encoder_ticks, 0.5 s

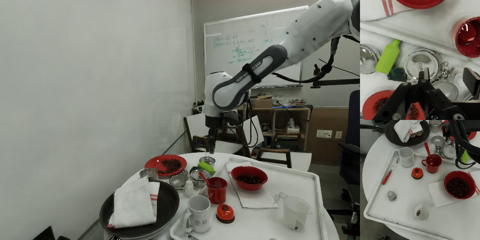R joints -15 36 7 -94 -6 134 -22, 700 -110 206, 8 -2 -100, -29 96 -4, 49. Camera 397 580 546, 55 -80 -25, -83 -55 -6
1875,2463,2132,979,1977,3577,1801,49

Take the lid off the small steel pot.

1850,2716,2152,1258,1992,3573,1715,49
